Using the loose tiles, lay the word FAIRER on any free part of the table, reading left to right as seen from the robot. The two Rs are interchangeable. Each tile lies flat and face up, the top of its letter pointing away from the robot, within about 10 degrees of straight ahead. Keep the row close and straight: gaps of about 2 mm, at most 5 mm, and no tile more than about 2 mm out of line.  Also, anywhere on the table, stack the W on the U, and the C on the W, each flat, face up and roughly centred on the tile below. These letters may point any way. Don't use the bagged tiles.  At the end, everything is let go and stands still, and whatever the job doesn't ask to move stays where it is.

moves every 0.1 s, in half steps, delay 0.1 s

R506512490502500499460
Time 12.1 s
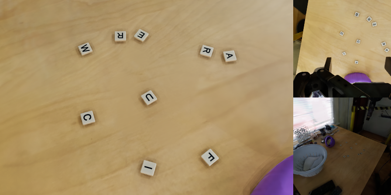C564 R490546337486596478571526566087e421461440

R513522482504502498460
R525544465504502496460
R538560447506502495460
R538554447506502495468
R543560443508504494477
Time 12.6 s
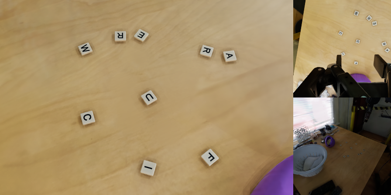C564 R492553334486597479571524566049e425460436

R547560438507504492487
R551564432507504492500
R551570429507504492500
R552572426507504492500
R552574426507504492500
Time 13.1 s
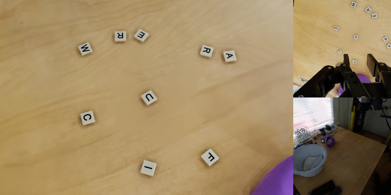C564 R499565325488598484573520565036e434461424

R551574425505502493500
R550574425505502493500
R551574427505500493500
R551576427507500492500
R551578427507500492500
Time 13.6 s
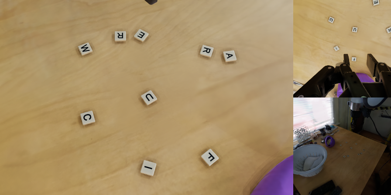C564 R507580314490599487575515564036e445466409

R548578426507500492500
R546580427505500493500
R547580429505500493500
R548582431505500493500
R546582432505500493500
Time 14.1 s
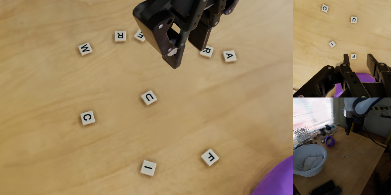C564 R513595305492599491576512564036e455474396

R547584434505500493500
R545586434505500493500
R545590439506500490500
R543592443506500490500
R542592445506500490500
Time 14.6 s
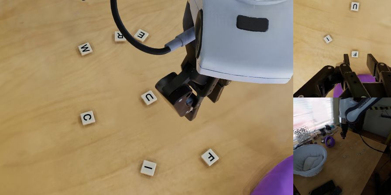C564 R517609298494600495577508563036e461483386

R534566456503500492500
R531560464503500492500
R528554470503500492500
R526550476504500491500
R522546478504498491500
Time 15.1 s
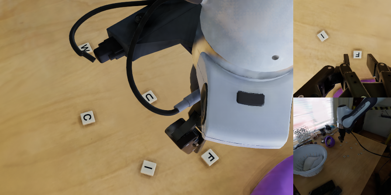C564 R520622294495600498578506563036e465493378

R520540478503498492500
R519528479501498493500
R518522482500500491500
R519518484502500490500
R517518485503500492500
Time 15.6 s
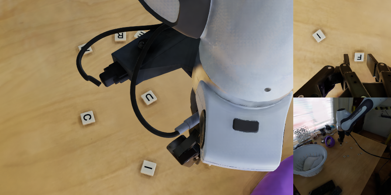C564 R521627292496600499578504562036e466497375

R517518485503498492500
R515520486503498492500
R516520487503498492500
R516514487501498493500
R516508487501498493500
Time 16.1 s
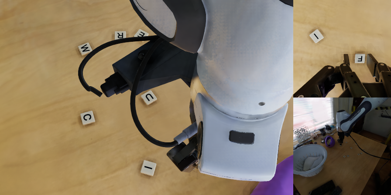C564 R521631292496600500578503562036e467499374

R514504488501500493500
R514500488499500494500
R512500489499500494500
R512500489499498494500
R511500490499498494500
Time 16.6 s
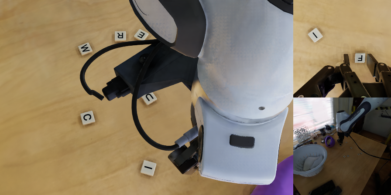C564 R522631291498600500578502562036e467500373

R505502493
R503502496
hold
hold
hold
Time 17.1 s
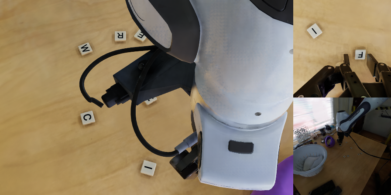C564 R523631290500600500578500563036e466501373

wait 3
R500500504
R500504509
R502506513
R502508517501502502500
R501512515
R499516512
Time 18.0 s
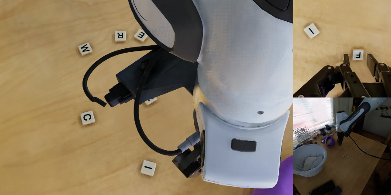C564 R524632291500600500578500563036e467501373

R498514510
R499516507
R500516504
R500512504
R500508504
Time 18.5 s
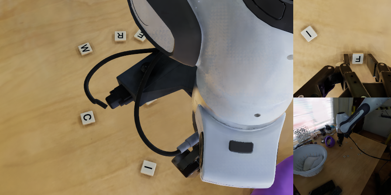C564 R523634292500600501578500563036e467502372

R500500500500500500500
hold
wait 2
R500498500500500500465
R500498500500500500465
R500496500500500500467
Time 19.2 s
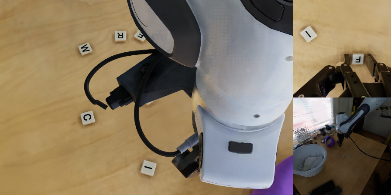C564 R523634292500600500578500563024e467502372

R499496503500500500476
R499484503500500500483
R499470503500500500483
R498440514500496500483
R496410527501494502490
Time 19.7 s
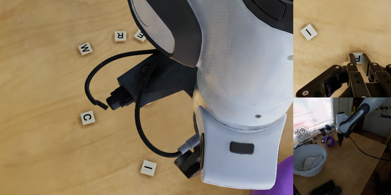C564 R524633291501600500577500563017e466500373

R493404557501492502490
R486410588504490504490
R480432593505492506490
R476454607505492506490
R473472615504492507490
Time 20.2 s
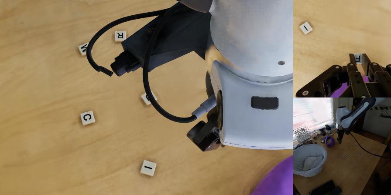C564 R527620298502600499574499567017e464492379

R472482604501492506490
R477490606500492504490
R479496605497492504490
R480496593497494504490
R482514570497494504490
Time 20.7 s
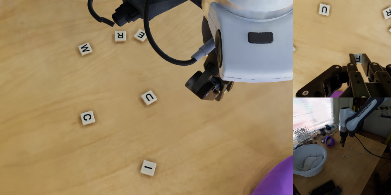C564 R526621316502600502570498572017e463485385

R483524547496496504490
R486532530496498504490
R488534520496498504490
R490532512496498504490
R491530505496496504490
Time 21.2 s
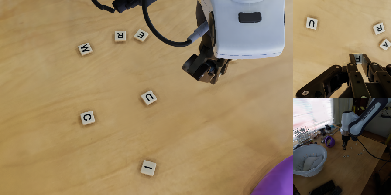C564 R526626321502600502568497573017e464484386

R494526501496496504490
R495524498496496504490
R495522498496496504490
R496522496496496504490
R497520495496496504490
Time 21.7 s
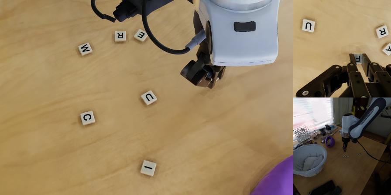C564 R526630322502600502568498573017e465486385

R497516495496496504490
R497510495496496504490
R497506495496496504490
R497502495496496504490
R497502495496496504490
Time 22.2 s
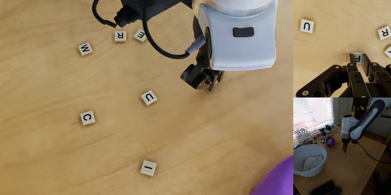C564 R526632321501600501567498574017e465487384

R497502495
R496502497
R496502497
hold
hold
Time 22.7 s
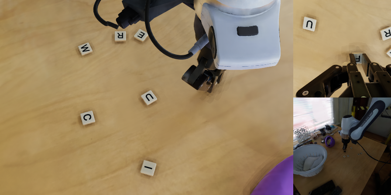C564 R525632321500600500566500575017e466487384

hold
hold
hold
R502506499
R503512496
R503512496
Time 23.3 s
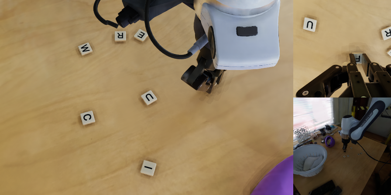C564 R525632321500600500566501575017e466488384

R503512496
R503512496
R504508498
R504504498
hold
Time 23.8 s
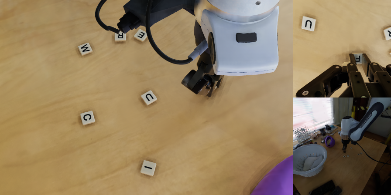C564 R526634320500600500566500575017e467489383

hold
hold
hold
hold
R498500501500500500518
R498500501500500500518
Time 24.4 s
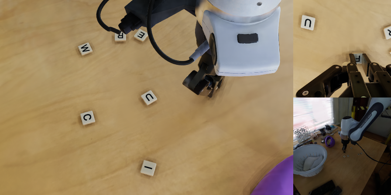C564 R526634320500600500566500575021e467489383

R498484501500500500515
R498468501500500500508
R500444504503514501500
R501422511503528501500
R501412529503540501500
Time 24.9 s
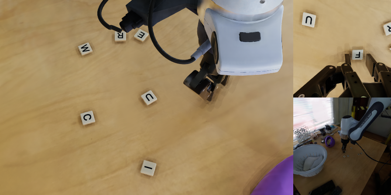C564 R527631319501600498570501571032e466487384

R505408545505546502500
R508426570505548502500
R511446588507550501500
R512472599507550501500
R511492602509550500500
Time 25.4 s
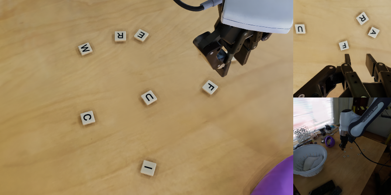C564 R532620325500600497587502549032e466482391

R503496577509536500500
R499512550506532499500
R494522528505530497500
R495530516505530497500
R500534513505526497500
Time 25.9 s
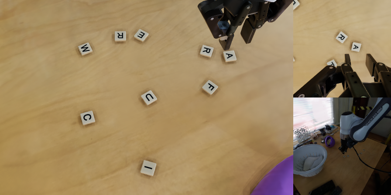C564 R533623333498600499596502529032e469481395

R502528513504518498500
R505524511503516496500
R508520507503514496500
R507520505504514496500
R506520504505514497500
